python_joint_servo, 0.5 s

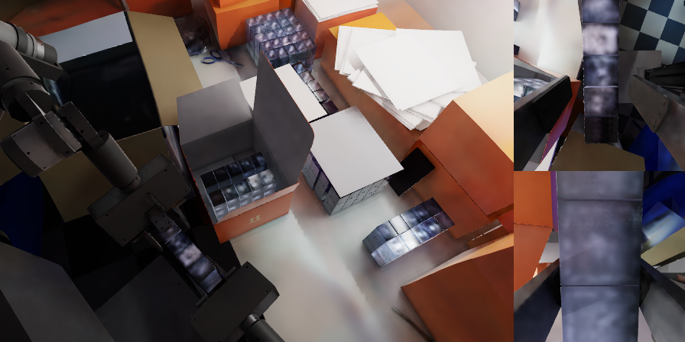R joints 142 -55 22 119 86 -37 -25, 279 -45 230, 0 93 -37, -100 0 0, 43. L joints -31 84 2 -99 -120 67 -1, 280 41 301, 0 -35 -94, -100 1 0, 62. Camera 266 -227 958, 33 33 -89, 71 -70 0
right.servo_j([2.481, -0.953, 0.379, 2.071, 1.506, -0.645, -0.440])
right.gripper.move(0.043)
left.servo_j([-0.538, 1.467, 0.028, -1.722, -2.098, 1.166, -0.020])
left.gripper.move(0.062)

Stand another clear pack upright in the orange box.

right.servo_j([2.461, -0.959, 0.404, 2.071, 1.496, -0.662, -0.444])
right.gripper.move(0.000)
left.servo_j([-0.494, 1.459, 0.087, -1.784, -2.032, 1.095, -0.050])
left.gripper.move(0.030)
